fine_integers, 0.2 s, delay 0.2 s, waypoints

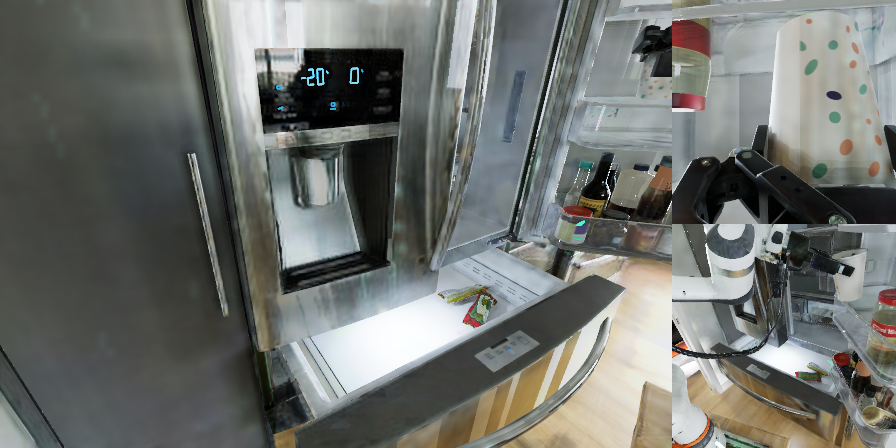R 323 -458 756, 27 -89 -38, 96 29 0, 82. Camera 268 547 747, 65 -63 -43, -70 -71 -2
32311,-45836,75631,12257,16453,-8199,8172

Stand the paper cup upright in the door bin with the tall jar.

34473,-50768,73631,12303,16376,-8311,8131
